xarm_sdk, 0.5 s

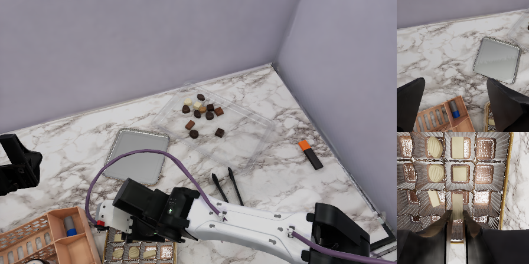R 281 69 91, 15 52 -84, 95 -30 -1, 12. L 434 252 336, 89 -18 -42, -19 -98 1, 87. Camera 122 -9 765, 50 -18 -85, -33 -94 0
right.set_servo_cartesian([280.8, 69.2, 90.6, -179.3, -32.5, 72.0])
right.set_gripper_position(123)
left.set_servo_cartesian([434.2, 251.6, 335.6, 179.2, -65.1, -10.3])
left.set_gripper_position(850)

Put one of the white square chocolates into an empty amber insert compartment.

right.set_servo_cartesian([281.6, 67.8, 64.0, -178.5, -29.5, 71.4])
right.set_gripper_position(0)
left.set_servo_cartesian([434.2, 251.4, 335.5, 179.2, -65.1, -10.3])
